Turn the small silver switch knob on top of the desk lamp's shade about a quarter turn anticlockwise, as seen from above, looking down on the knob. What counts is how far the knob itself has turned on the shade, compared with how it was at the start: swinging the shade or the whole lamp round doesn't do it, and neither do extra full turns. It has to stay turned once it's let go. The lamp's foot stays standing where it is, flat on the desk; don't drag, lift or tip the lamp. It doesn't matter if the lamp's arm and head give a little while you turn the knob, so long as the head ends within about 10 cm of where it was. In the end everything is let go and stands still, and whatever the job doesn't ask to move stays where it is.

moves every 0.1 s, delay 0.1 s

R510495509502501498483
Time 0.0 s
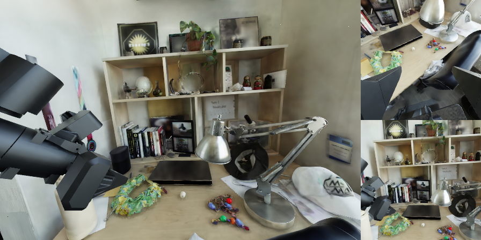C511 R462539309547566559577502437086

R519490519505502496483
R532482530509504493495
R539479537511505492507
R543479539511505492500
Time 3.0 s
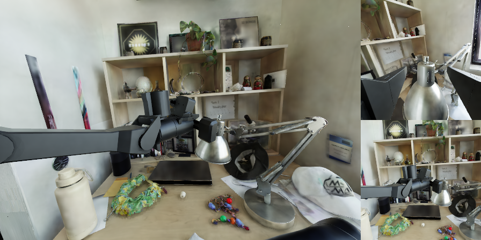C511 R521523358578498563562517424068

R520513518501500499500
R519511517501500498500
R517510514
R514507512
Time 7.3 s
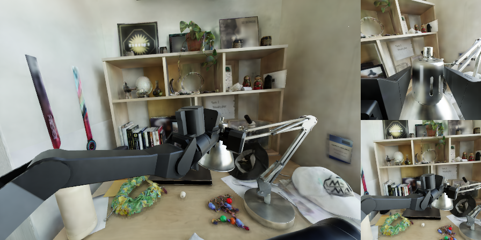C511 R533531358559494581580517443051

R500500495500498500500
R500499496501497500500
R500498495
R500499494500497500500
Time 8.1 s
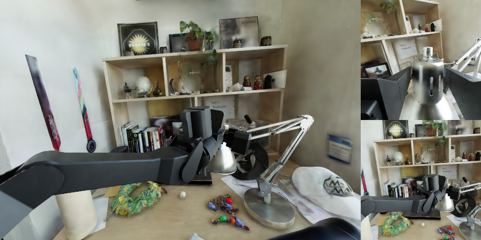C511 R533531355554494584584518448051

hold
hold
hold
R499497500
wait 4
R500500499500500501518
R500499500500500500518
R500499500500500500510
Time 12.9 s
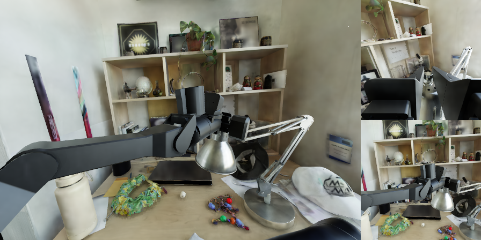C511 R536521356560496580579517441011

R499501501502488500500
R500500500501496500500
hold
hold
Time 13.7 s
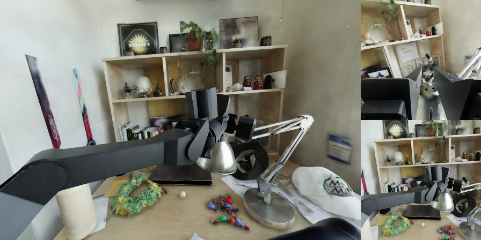C511 R536522356552494585584519450027

hold
hold
hold
hold
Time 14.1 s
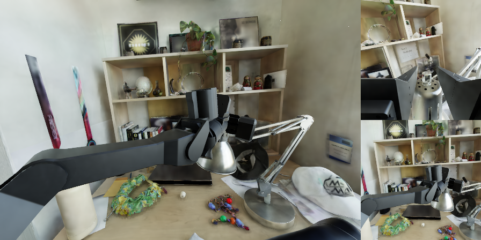C511 R536522356552494585584519450032

hold
R500500500498508500500
R501501500497515501500
R501501500496519501500
R501501499496518501500
R502502498496518501500
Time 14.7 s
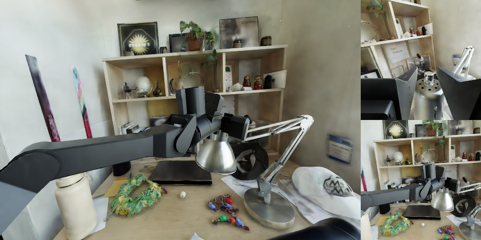C511 R536522356570499571571517431032

R502500498496519500500
R501500498496519500500
R501501499496518500500
R501501500498511501500
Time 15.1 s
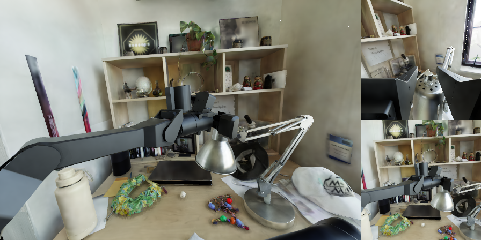C511 R536522356586502552551512415032

R501500499499504500500
hold
hold
hold
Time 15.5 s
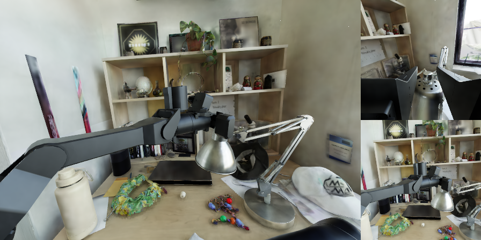C511 R537522356588502548547511413032

hold
R500500500500500500475
R499500500500500500475
R500500499500500500489
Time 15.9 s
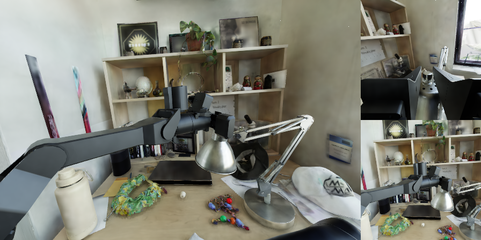C511 R536522356588502548548511413012

hold
hold
hold
R500500501502492500490
R499500501503485500490
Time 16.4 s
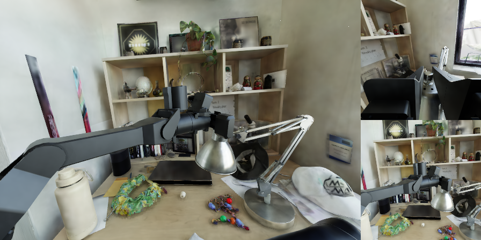C511 R536522356586502551550511414012

R499501501503482500490
R500500501503482500490
R500500501503482499490
R499500501503481499490
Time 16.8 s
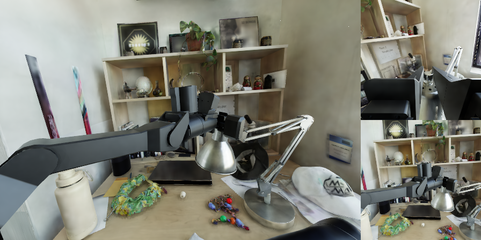C511 R536522356570499571571515431012

R499500500504482500490
R499501501503482500490
R500500500502489500490
R500499499501496500490
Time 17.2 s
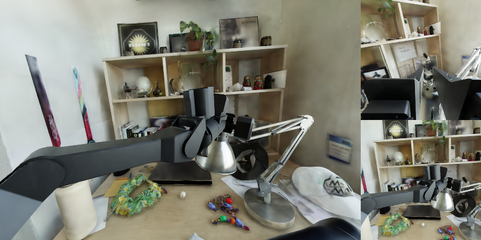C511 R536522356552495585584518449012

hold
hold
hold
R501501500500500500522
R501501500500500500522
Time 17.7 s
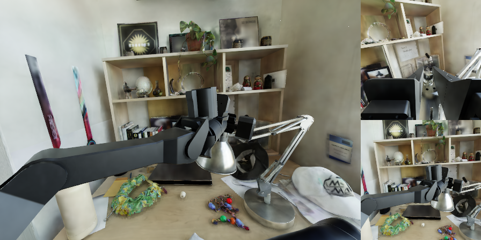C511 R536522356552495585584518449013

R500499500500500500520
hold
hold
hold
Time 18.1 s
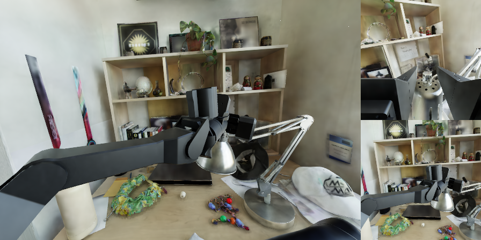C511 R536522356552495585584518449033

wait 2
R501500499499508500500
R501499499498515500500
R501501500497518501500
R502501499497519501500
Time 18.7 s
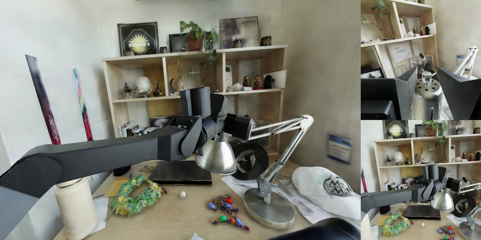C511 R536522356563497578577517438033

R501500498497519501500
R501501498496519501500
R501500499496518501500
R501498498497518500500
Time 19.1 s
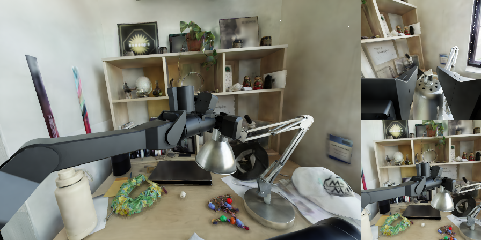C511 R536521356582501557556513418033

R501500499498511500500
R501501500499504500500
R501500500
hold
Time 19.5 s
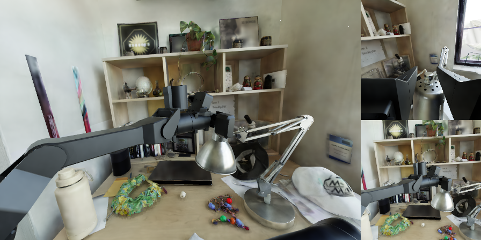C511 R537522356588502548548511413033

hold
hold
R500500500500500500475
R500499500500500500475
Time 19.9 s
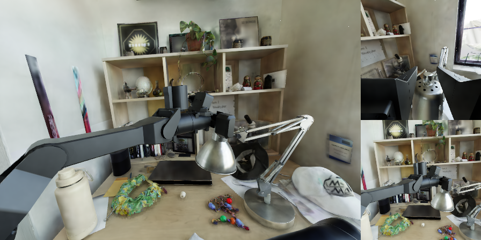C511 R537522356588502548548511413020

R500500500500500500488
hold
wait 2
R500500500502493500490
R499500501503485500490
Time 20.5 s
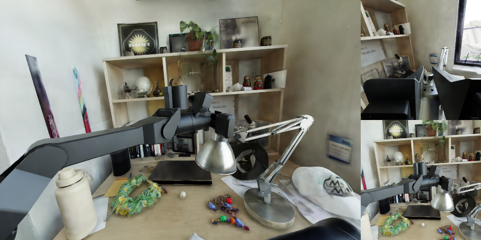C511 R537522356587502549549511413012

R499500501503481499490
R499500501503482499490
R499500501503482500490
R499500500503482500490
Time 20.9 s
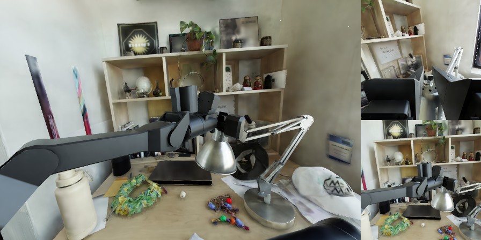C511 R536522356571499571570515430012

R499499500504482500490
R499501501504482500490
R499499500502489500490
R499499500501497500490
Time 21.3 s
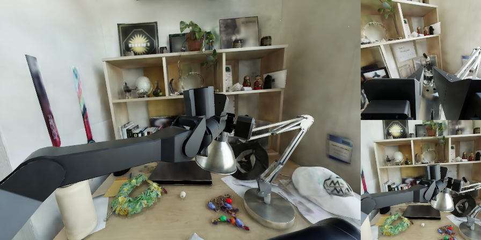C511 R536521356552495585584518449012

hold
hold
hold
hold
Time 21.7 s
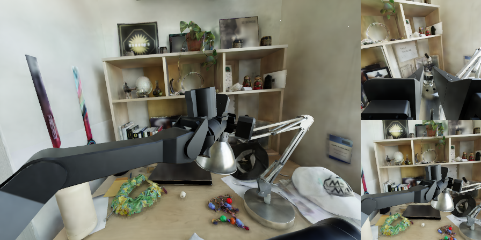C511 R536521356553495585584518448012

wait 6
R501500500500500500522
R500501500500499500522
R500500500500500500520
hold
hold
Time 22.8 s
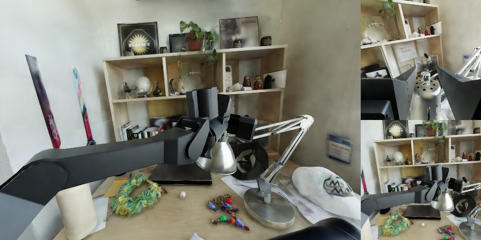C511 R536522356553495584583519448033

hold
hold
hold
R495495493499501500500
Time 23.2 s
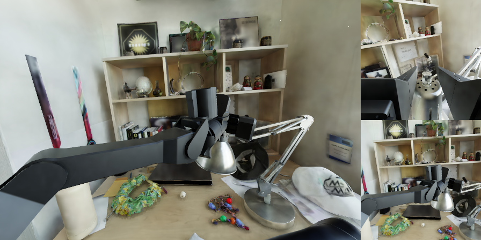C511 R536522356554495584583519448033

R490487486499503500500
R483480477499507500500
R479476471498510500500
R481480475498508500500
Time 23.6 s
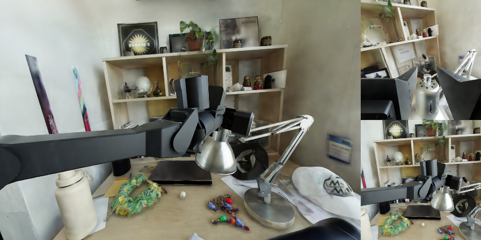C511 R530514348560497580579518441033

R484484482499506500500
R492493491
R499499497
hold
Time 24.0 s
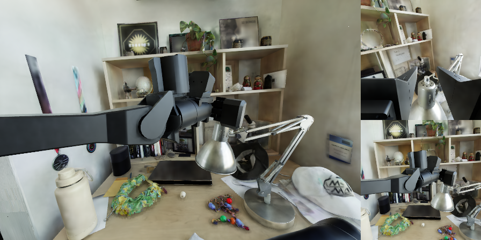C511 R526509343565497576575517437033

hold
hold
hold
hold
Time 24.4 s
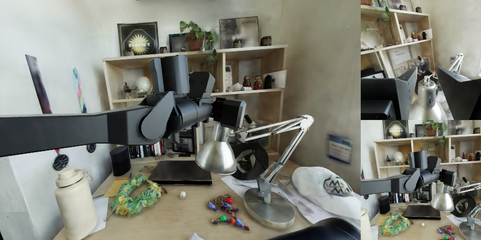C511 R526510343565497576575517437033

hold
hold
hold
hold
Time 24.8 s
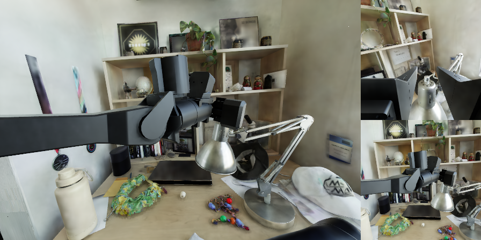C511 R526510343565497576575517437033

hold
hold
hold
hold
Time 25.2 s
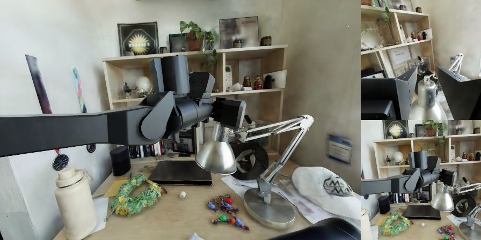C511 R526510343565497576575517437033

hold
hold
hold
hold
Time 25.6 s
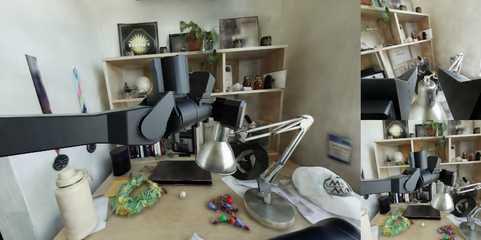C511 R526510343565497576575517437033

done
